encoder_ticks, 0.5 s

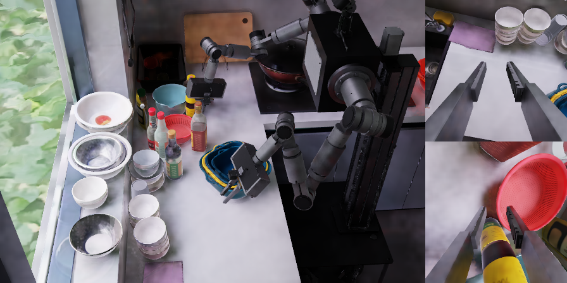R joints 145 -75 -123 -72 35 99 -78, 576 -255 112, 24 5 -97, 94 25 24, 27. L joints -110 -85 112 -143 6 129 -30, 516 412 296, 57 7 -82, 21 -98 6, 27. Torso joints 621. Base. Camera 625 1562 1569, -4 -74 -67, -100 6 0
3692,1194,643,1230,2442,3180,1158,27,793,1078,3323,423,2121,3515,1701,27,621,0,0,2048

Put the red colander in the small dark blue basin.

3660,1162,658,1370,2399,3047,1091,27,793,1078,3323,423,2121,3515,1701,27,621,0,0,2048
